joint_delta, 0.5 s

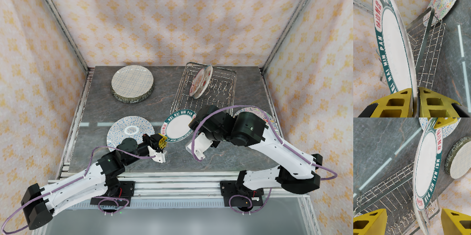R joints 62 73 95 -80 12 -85, 157 -76 309, 41 36 -84, 47 71 53, 50. L joints -52 39 20 6 2 60, 170 57 200, 54 -81 -24, -55 -12 -83, 4. Camera -153 21 971, 49 -2 -87, -1 -100 2

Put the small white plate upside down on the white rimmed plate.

R487501400605501491501 L500500500500500500496
